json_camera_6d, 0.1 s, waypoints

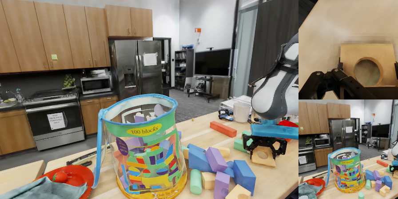R 471 251 581, 7 98 17, -90 -1 44, 70. Camera 437, -7 -96 -27
{"arm": {"position": [0.471, 0.251, 0.581], "rotation": [-0.432, 0.178, -0.884, -0.899, -0.014, 0.437], "gripper": 0.070}}

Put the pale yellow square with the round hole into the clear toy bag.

{"arm": {"position": [0.470, 0.250, 0.581], "rotation": [-0.432, 0.179, -0.884, -0.900, -0.015, 0.437], "gripper": 0.029}}
